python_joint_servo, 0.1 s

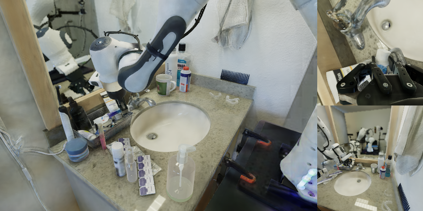R joints 10 41 7 -98 -41 139 -21, 678 135 66, 20 -32 -93, -88 35 -31, 36. Camera 110 572 500, 55 -67 -51, -77 -64 0
arm.servo_j([0.174, 0.718, 0.123, -1.711, -0.719, 2.418, -0.370])
arm.gripper.move(0.036)

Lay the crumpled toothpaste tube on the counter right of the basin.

arm.servo_j([0.165, 0.676, 0.136, -1.734, -0.708, 2.400, -0.388])
arm.gripper.move(0.000)
